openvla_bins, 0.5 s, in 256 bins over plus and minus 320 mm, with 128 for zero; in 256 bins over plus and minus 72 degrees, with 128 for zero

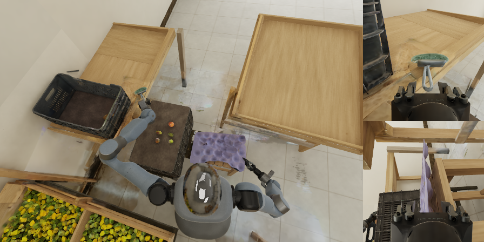R 535 336 1446, -63 -59 50, 17 52 83, 57. L -317 -176 1381, -30 -47 83, 90 -43 7, 50. Camera 1552, -11 -40 -91

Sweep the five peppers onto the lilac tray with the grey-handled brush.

125 126 130 129 127 128 138 127 127 130 128 128 128 124
